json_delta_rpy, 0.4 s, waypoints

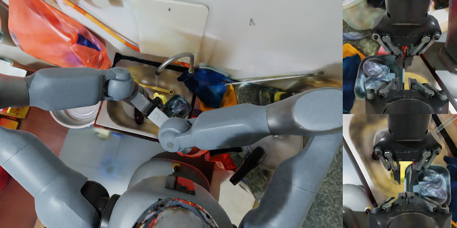R 318 73 154, 29 11 -95, 86 -46 21, 4. L 332 96 149, -6 -50 -86, -86 46 -21, 21. Camera 150 30 1061, 21 5 -98, 23 -97 0

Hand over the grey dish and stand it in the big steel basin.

{"right": {"position": {"x": 0.3, "y": -0.2, "z": 0.1}, "rotation": {"roll": 0.0, "pitch": 0.1, "yaw": 0.0}, "grip": 0.23}, "left": {"position": {"x": 1.7, "y": -0.5, "z": 0.0}, "rotation": {"roll": 0.0, "pitch": -0.1, "yaw": 0.0}, "grip": 0.00}}
